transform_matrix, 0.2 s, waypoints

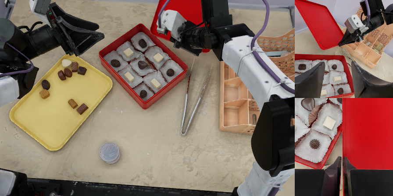R 463 -120 144, 43 56 -71, 90 -24 36, 2. L 393 111 280, 52 -85 10, -81 -46 35, 46. Camera -3 -43 808, 38 2 -92, 7 -100 1
right matrix: -0.032 0.903 0.429 0.463 0.794 -0.238 0.559 -0.120 0.607 0.359 -0.709 0.144; gripper: 0.002
left matrix: 0.250 -0.815 0.524 0.393 0.268 -0.461 -0.846 0.111 0.931 0.351 0.103 0.280; gripper: 0.046

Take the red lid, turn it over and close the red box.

right matrix: -0.286 0.787 0.546 0.462 0.733 -0.188 0.654 -0.091 0.617 0.587 -0.523 0.186; gripper: 0.000
